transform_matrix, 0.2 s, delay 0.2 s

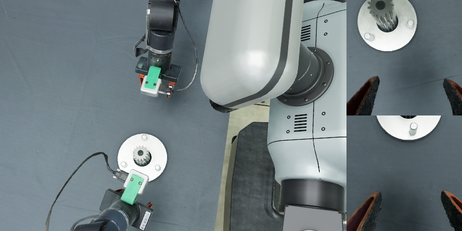R 293 -104 112, 5 42 -91, 99 -11 0, 60. L 295 190 134, -12 -40 -91, -96 27 1, 66. Camera 197 242 991, 5 -30 -95, -99 -15 0
right matrix: 0.101 0.994 0.049 0.293 0.900 -0.112 0.421 -0.104 0.424 0.001 -0.906 0.112; gripper: 0.060
left matrix: -0.236 -0.964 -0.124 0.295 -0.876 0.266 -0.402 0.190 0.421 0.014 -0.907 0.134; gripper: 0.066

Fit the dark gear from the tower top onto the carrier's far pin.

right matrix: 0.103 0.993 0.050 0.293 0.900 -0.114 0.421 -0.104 0.424 0.002 -0.906 0.112
left matrix: -0.249 -0.960 -0.127 0.305 -0.869 0.280 -0.409 0.125 0.428 0.009 -0.904 0.130
